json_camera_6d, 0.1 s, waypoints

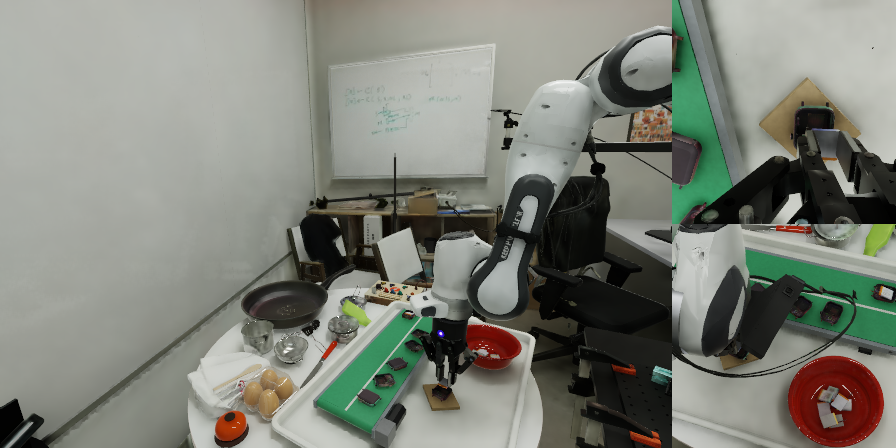R 254 356 775, 0 98 21, 72 14 -68, 21. Camera 604, -4 -97 -24
{"arm": {"position": [0.254, 0.356, 0.775], "rotation": [0.698, -0.150, 0.701, 0.717, 0.144, -0.683], "gripper": 0.021}}

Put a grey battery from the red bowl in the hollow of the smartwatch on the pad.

{"arm": {"position": [0.252, 0.363, 0.780], "rotation": [0.690, -0.146, 0.709, 0.724, 0.135, -0.677], "gripper": 0.000}}
